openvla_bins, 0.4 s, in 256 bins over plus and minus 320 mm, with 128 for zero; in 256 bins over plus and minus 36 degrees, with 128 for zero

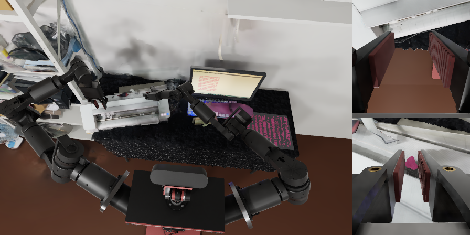R -196 -150 1395, -56 -10 83, 78 -42 47, 15. L -439 -65 1258, -2 46 89, 100 9 -3, 39. Camera 1352, 2 -46 -89

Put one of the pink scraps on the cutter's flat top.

127 129 128 128 128 128 30 128 128 128 128 128 128 120
